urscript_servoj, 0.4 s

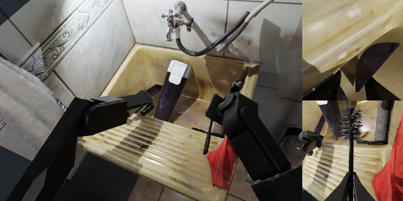R joints -84 32 75 -79 -113 -44 65, 573 -116 337, 19 48 -86, 1 -87 -49, 7. L joints -86 -179 10 49 -46 -12 45, 624 255 135, 21 46 -86, 36 78 51, 39. Camera 211 -217 986, 44 41 -80, 43 -88 -21
servoj([-1.4733, 0.5522, 1.3113, -1.3713, -1.9795, -0.7688, 1.1271]) # right
rq_move(237) # right
servoj([-1.5086, -3.1263, 0.1794, 0.8554, -0.8106, -0.2016, 0.7876]) # left
rq_move(156) # left

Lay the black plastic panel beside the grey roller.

rq_move(255) # right
servoj([-1.5145, -3.1263, 0.1716, 0.8282, -0.8100, -0.1962, 0.7897]) # left
rq_move(162) # left
